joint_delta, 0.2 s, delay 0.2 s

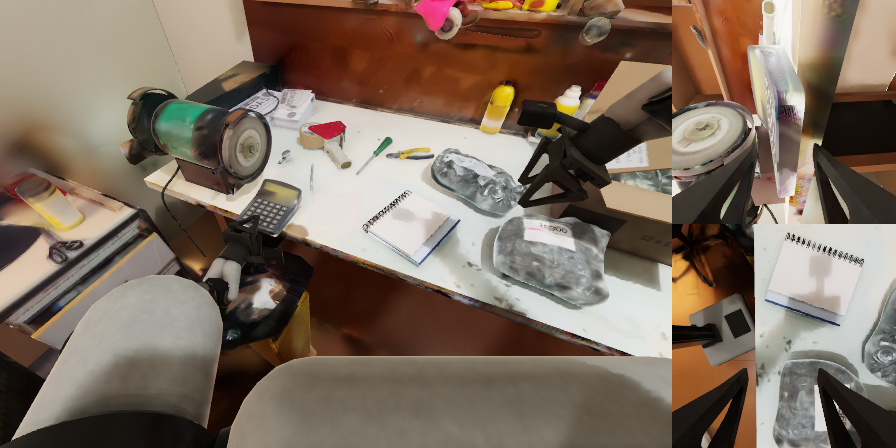R joints -56 98 -44 -132 45 38 -54, 418 -251 232, 18 38 -91, 91 -42 0, 61. L joints 18 42 0 -108 -60 -9 9, 550 267 10, 96 -25 -9, -8 3 -100, 50. Torso joints 702. Base. Camera 63 60 517, 70 0 -72, 0 -100 0

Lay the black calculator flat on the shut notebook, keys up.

R500500500500500500500501 L505485510497494493492450 B500500500
